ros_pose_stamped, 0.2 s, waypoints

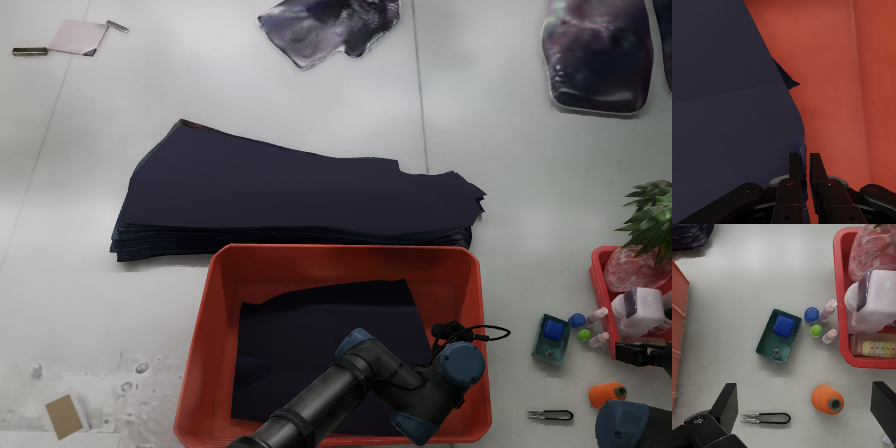R 420 -488 344, 41 3 -91, 6 -100 0, 88. L 401 -164 69, 12 -2 -99, -14 -99 1, 9. Camera 146 52 1277, 47 3 -88, 6 -100 0
right_pose: {position: {x: 0.4196, y: -0.4875, z: 0.3439}, orientation: {x: -0.977, y: -0.027, z: -0.212, w: 0.007}}
right_gripper: {position: 0.0876}
left_pose: {position: {x: 0.4010, y: -0.1638, z: 0.0692}, orientation: {x: 0.996, y: -0.068, z: 0.063, w: 0.008}}
left_gripper: {position: 0.0091}

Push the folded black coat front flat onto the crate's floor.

right_pose: {position: {x: 0.4194, y: -0.4874, z: 0.3438}, orientation: {x: -0.977, y: -0.028, z: -0.212, w: 0.006}}
right_gripper: {position: 0.0872}
left_pose: {position: {x: 0.4010, y: -0.1634, z: 0.0821}, orientation: {x: 0.995, y: -0.068, z: 0.065, w: 0.010}}
left_gripper: {position: 0.0299}
